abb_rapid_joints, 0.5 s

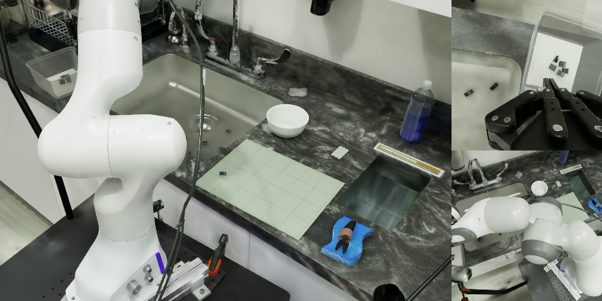R joints 38 39 15 -79 9 115 42, 413 592 122, -26 17 -95, -5 98 18, 5. Camera -439 -544 830, 64 44 -63, 57 -82 1
MoveAbsJ [38.4,39.0,15.1,-79.0,8.8,115.4,42.0], vmax, fine, tool0;
g_MoveTo 4.7;

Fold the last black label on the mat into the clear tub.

MoveAbsJ [45.0,53.3,14.3,-65.5,6.0,116.7,47.0], vmax, fine, tool0;
g_MoveTo 0.0;
